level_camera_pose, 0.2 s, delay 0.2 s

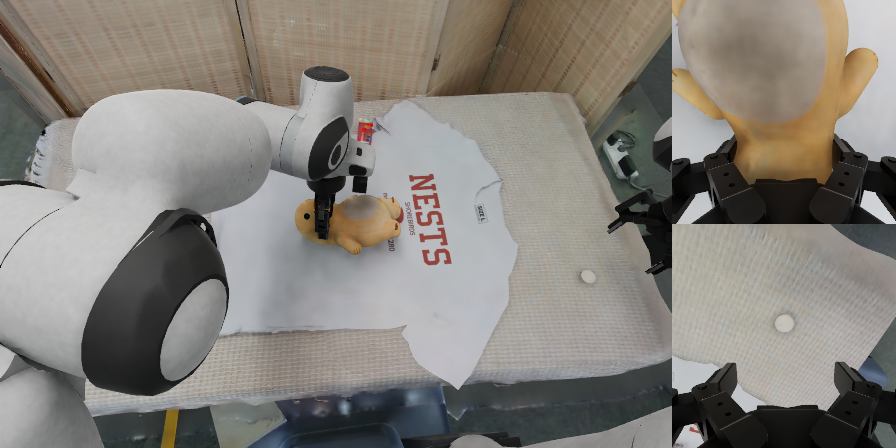R 544 700 307, -19 98 -11, 49 0 -87, 85. L -21 768 402, -2 97 -26, -11 -26 -96, 72. Camera 844, 0 89 46, 100 0 0
R636675327481598489549500413085 L495692351498597474489474404072

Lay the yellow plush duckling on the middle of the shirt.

R636675327481597489549500413085 L497694353497597474491474404031
